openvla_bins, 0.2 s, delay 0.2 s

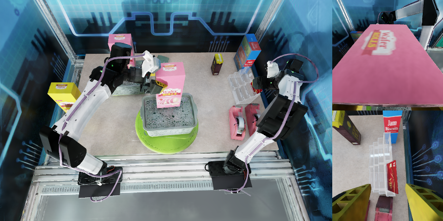R 495 -141 974, -7 -13 99, 100 -3 7, 60. L -9 -119 724, 93 8 37, 12 87 -48, 61. Camera 931, 2 -48 -87

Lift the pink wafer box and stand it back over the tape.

128 128 128 128 127 128 168 128 128 128 127 129 129 137
